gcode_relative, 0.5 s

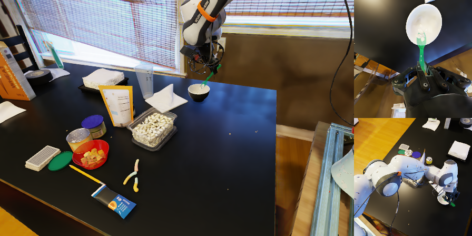R 600 -319 147, -20 -36 -91, 88 -48 -1, 17. Camera 201 499 515, 50 -63 -59, -80 -60 -5

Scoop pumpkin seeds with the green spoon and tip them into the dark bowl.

G91 G1 X7.5 Y14.3 Z6.9 A-8.9 B4.8 C-0.5 S0.2
